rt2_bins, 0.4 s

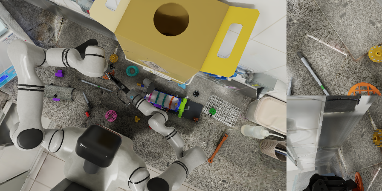R 314 142 129, 29 92 -25, -15 -22 -96, 19. L 330 166 142, 9 16 -98, 84 -54 -1, 18. Camera 216 -84 933, 10 4 -99, 41 -91 0

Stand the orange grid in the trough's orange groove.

0 128 128 128 127 128 128 255 128 128 128 128 128 128 255
